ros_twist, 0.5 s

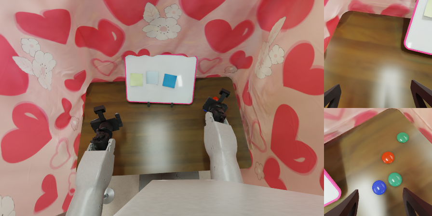R 504 -228 151, 64 -27 -72, -47 -88 -9, 56. L 414 331 185, 72 19 -66, 26 -97 0, 89. Base. Head 0 69. Camera 160 60 958, 37 0 -93, -1 -100 0

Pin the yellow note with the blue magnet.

right_twist: {linear: {x: 0.025, y: 0.014, z: -0.048}, angular: {x: 0.11, y: 0.20, z: -0.22}}
right_gripper: {position: 0.056}
left_twist: {linear: {x: 0.001, y: 0.004, z: 0.001}, angular: {x: 0.01, y: 0.00, z: 0.00}}
left_gripper: {position: 0.090}
cmd_vel: {linear: {x: 0.000, y: 0.000}, angular: {z: -0.002}}
head: {pan: 0.00, tilt: 0.00}
